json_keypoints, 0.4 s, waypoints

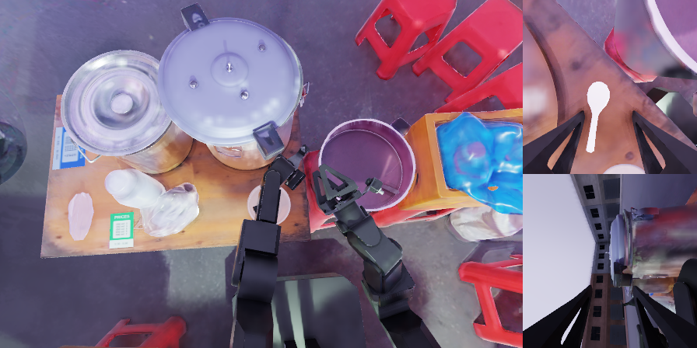R 511 -12 388, 89 46 4, 0 8 -100, 58. L 604 25 13, 17 -18 -97, -73 -69 0, 70. Camera 358 131 1068, 23 -1 -97, -8 -100 -1
{"right": {"points": [404.7, -66.9, 383.0, 511.1, -15.1, 426.8, 511.2, -8.6, 348.7]}, "left": {"points": [584.4, 46.6, 129.4, 571.9, -5.9, 13.2, 637.1, 55.7, 13.0]}}

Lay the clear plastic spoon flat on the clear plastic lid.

{"right": {"points": [405.7, -68.6, 383.9, 512.1, -15.7, 426.3, 511.4, -9.6, 348.2]}, "left": {"points": [583.7, 45.5, 127.9, 590.8, 14.2, 11.1, 614.2, 36.0, 11.1]}}
